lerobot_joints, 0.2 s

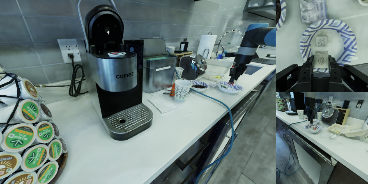R joints -217 -70 95 -115 -90 -27, 558 -259 89, 0 0 -100, -18 -98 0, 28. Camera 364 613 353, 72 -50 -48, -57 -82 0
{"j1.pos": -217.4, "j2.pos": -70.0, "j3.pos": 95.2, "j4.pos": -115.3, "j5.pos": -90.2, "j6.pos": -27.3, "grip.pos": 32}

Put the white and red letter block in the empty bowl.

{"j1.pos": -217.6, "j2.pos": -69.3, "j3.pos": 96.9, "j4.pos": -117.5, "j5.pos": -90.2, "j6.pos": -27.4, "grip.pos": 0}
